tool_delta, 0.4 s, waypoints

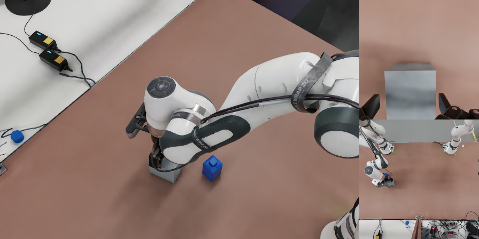R -45 1127 553, 1 100 -1, 44 0 90, 86. Camera 1227, 0 86 52, 100 0 0

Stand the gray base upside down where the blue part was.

R504500526500500500501
